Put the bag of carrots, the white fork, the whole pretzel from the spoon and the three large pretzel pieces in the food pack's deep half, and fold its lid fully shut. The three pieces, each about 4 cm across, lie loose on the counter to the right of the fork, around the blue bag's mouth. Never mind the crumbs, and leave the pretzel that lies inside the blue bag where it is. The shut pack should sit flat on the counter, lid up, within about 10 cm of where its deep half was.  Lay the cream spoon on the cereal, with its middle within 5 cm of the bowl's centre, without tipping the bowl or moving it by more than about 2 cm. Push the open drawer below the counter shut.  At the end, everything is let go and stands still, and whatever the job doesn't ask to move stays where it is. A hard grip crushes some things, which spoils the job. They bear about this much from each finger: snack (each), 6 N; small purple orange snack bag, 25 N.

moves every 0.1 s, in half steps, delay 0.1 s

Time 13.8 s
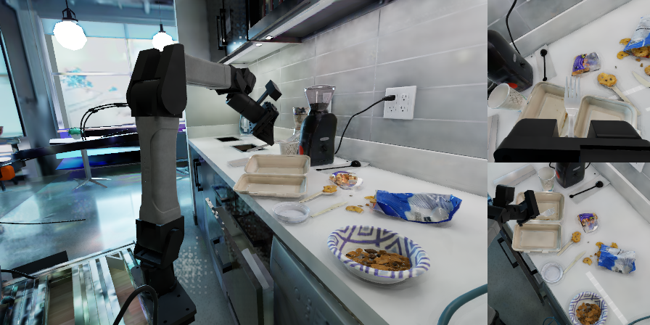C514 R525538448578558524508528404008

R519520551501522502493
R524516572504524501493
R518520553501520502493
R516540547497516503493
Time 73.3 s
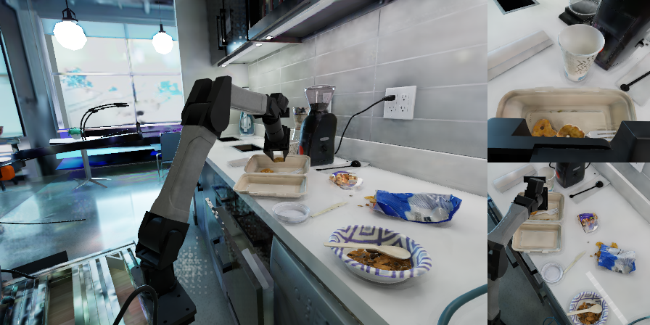C514 R535558478526564573596489475041

R498534507496502508500
R497528505496502508500
R497524505498502507500
R497522503498502507500
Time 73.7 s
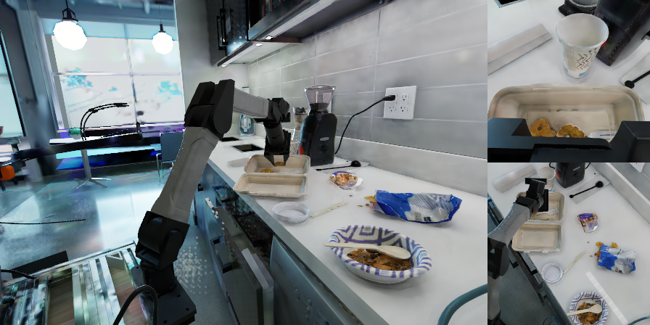C514 R535563478525565571596490475041

R496522501497502505500
R496526501496502506500
R496528501496502508500
R496526501496502508500
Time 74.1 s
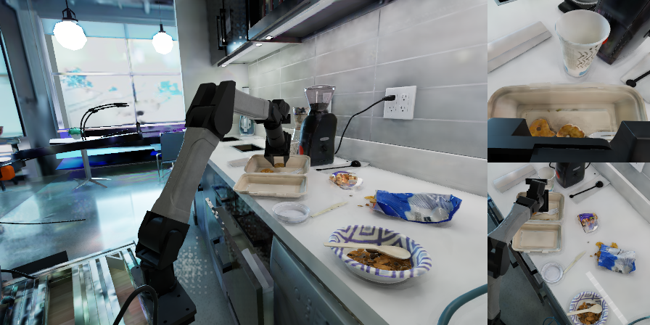C514 R535564478525566571596490475041

R496520501497502505500
R496510501
R496506501
R496506501499502504510
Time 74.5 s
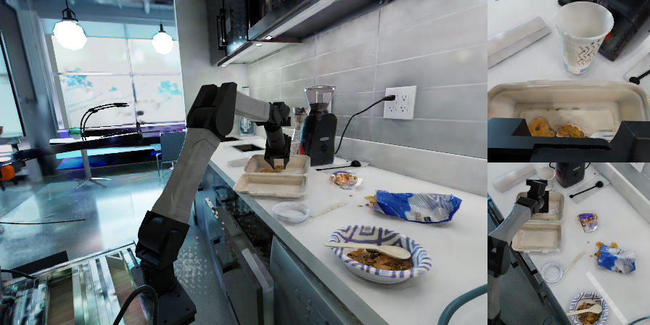C514 R535566478525567570596491475041

R496508501499502504510
R496506501499502504506
R496506501
R497506499
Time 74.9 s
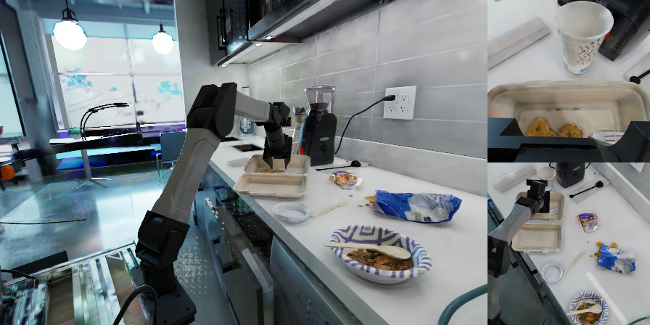C514 R535566479525567570596492474051

R497504499
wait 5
R498468494505500496500
R496436493510500492500
R506394479517510488500
R514350466524520483500
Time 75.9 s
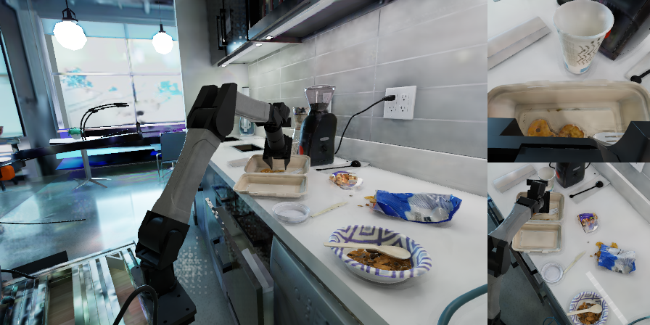C514 R535566479525567570596492473051

R512356466522518484500
R528378451519524487500
R546422436513528494500
R564456419506534498500
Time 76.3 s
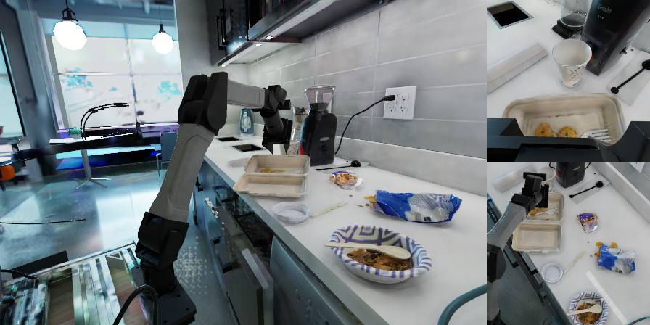C514 R537548476535558573593490464051

R554472429504530499500
R552472428503530497500
R547464427505530496500
R554456423509532495500
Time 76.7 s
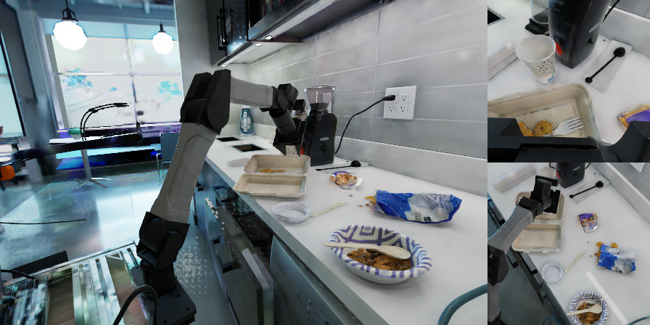C514 R547551466544561566586490451051

R543450435509526495500
R552450430510528492494
R554454429510530492494
R559454423510534492500
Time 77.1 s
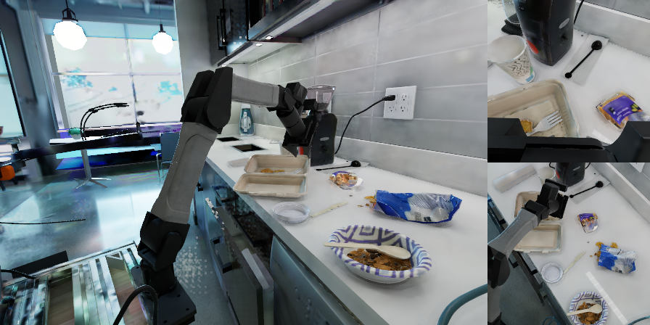C514 R556551456552561559579491439042

R546454436510528492500
R550454435509528490500
R549454433509530490500
R557456426509532490500
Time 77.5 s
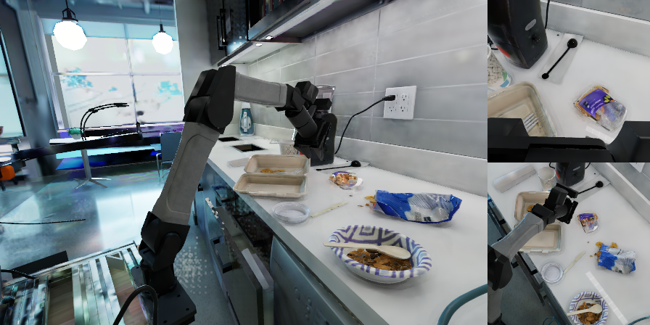C514 R564551447560561552569492428044

R546456436509526490500
R552456434509528490500
R554456433509530489500
R560458429511534488500
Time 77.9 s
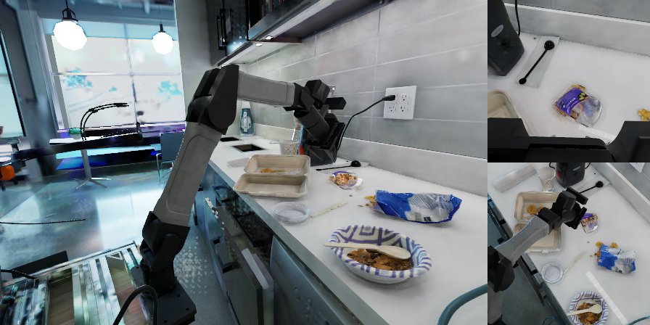C514 R571550438567560543559492419044

R552456442511528488500
R558460440511528488500
R562466439509528489500
R571470434509532489500
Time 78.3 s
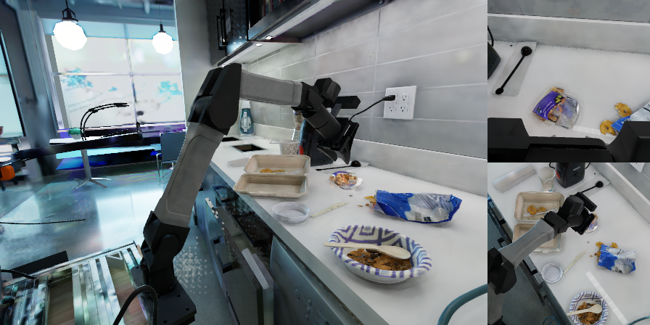C514 R578549428573559534547493412044

R562478445507526489500
R555512452503520497500
R546538461499514503500
R544548466499512504500
